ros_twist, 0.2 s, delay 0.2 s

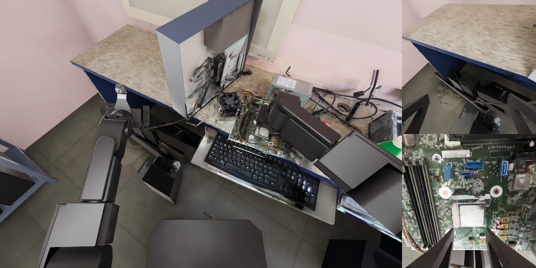R 564 -212 47, 10 -2 -99, -40 -92 -3, 41. L 614 277 107, 86 10 -50, 2 -99 -16, 99. Base. Camera 217 25 609, 50 0 -87, 0 -100 0

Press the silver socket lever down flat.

right_twist: {linear: {x: 0.100, y: 0.031, z: 0.072}, angular: {x: -0.01, y: 0.05, z: -0.04}}
right_gripper: {position: 0.022}
left_twist: {linear: {x: 0.000, y: 0.000, z: 0.000}, angular: {x: 0.00, y: 0.00, z: 0.00}}
left_gripper: {position: 0.099}
cmd_vel: {linear: {x: 0.000, y: 0.000}, angular: {z: 0.01}}
